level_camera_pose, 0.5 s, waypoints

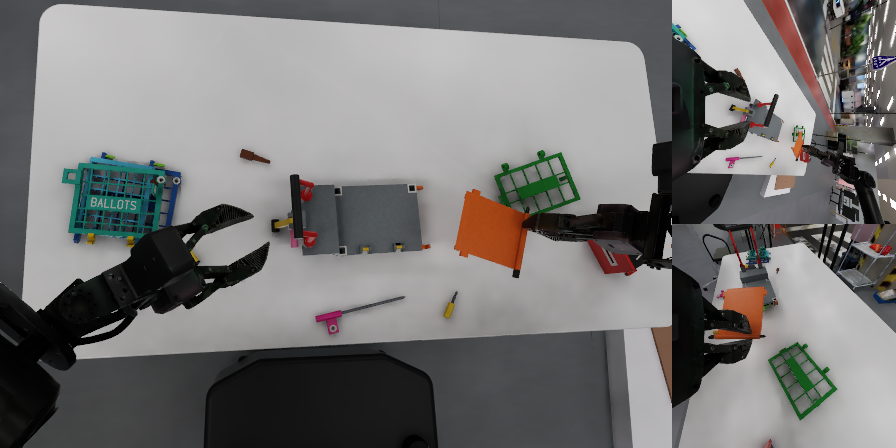R 466 735 125, -48 86 15, 84 50 -20, 11. L 7 663 94, 72 54 43, 51 1 -86, 41. Camera 843, 17 97 16, 98 -18 0
R616684281452586515584550480011 L502666274572554543551501414041

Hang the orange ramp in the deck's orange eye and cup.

R589670293447575539560566454000 L508657268556555562580482442033
